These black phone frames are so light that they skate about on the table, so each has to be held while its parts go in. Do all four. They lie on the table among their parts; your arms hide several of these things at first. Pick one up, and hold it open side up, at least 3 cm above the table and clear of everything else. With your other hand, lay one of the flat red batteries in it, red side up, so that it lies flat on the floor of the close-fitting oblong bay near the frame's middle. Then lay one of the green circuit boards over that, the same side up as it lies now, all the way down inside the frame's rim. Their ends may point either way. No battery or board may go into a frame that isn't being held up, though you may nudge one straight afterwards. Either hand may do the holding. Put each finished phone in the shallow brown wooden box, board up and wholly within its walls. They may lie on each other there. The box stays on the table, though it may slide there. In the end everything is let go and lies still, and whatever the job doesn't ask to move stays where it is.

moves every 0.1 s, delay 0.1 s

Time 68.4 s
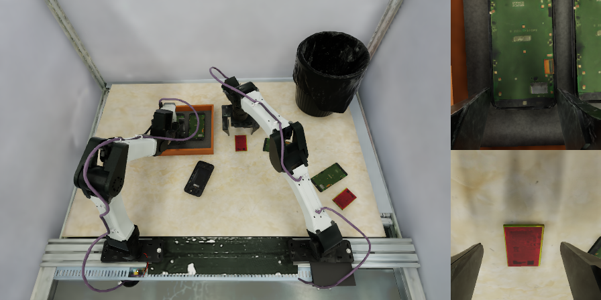C561 R504733397498598521600500506085 L438735395502566575600498499070

L498507496499500501514
L498507496499500501512
L499505497499500501510
L499505496
L498505495
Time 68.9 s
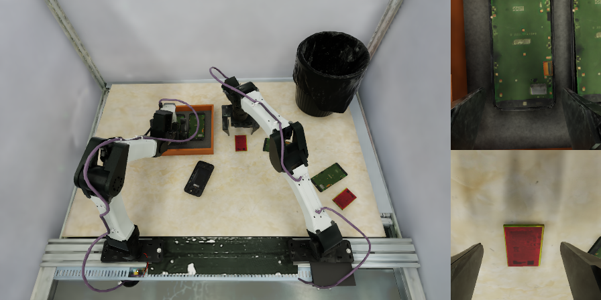C561 R504733397498598521600500506085 L438736395502565576600498499082

L498504496
L498498497
L498493498
L498477498
L499461498
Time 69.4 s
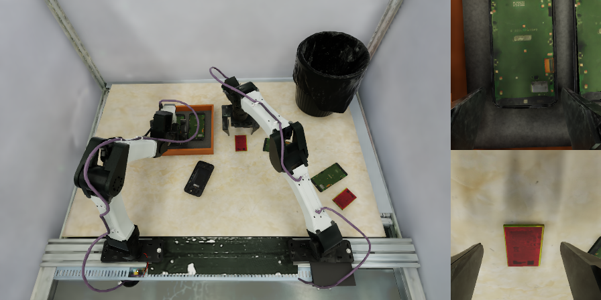C561 R504733397498598521600500506085 L438737394502566575600499499082

L505450490501502500505
L511442483504504499505
L520457460505508499500
L530479439504512499500
L534502420501515500500
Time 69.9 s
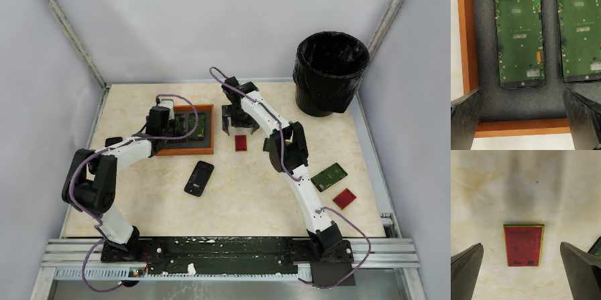C561 R504733397498598521600500506085 L440724387505564576600498495086

L535507421502515500500
L535500429506514498500
L536495434509513497500
L534495437509511495500
L532497439508509495500
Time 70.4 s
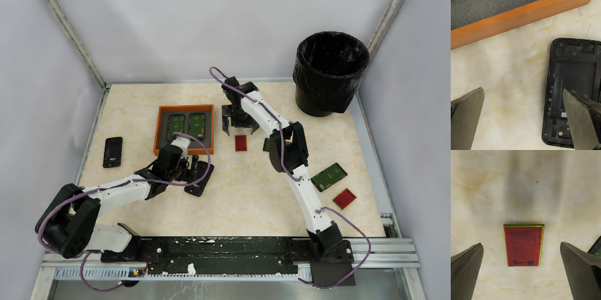C561 R504732397498598521600500506085 L453730353522566572595502470086

L523496457506504495500
L514495473504500495500
L505493492503495495500
L500494498502494496500
L500494500502495497500
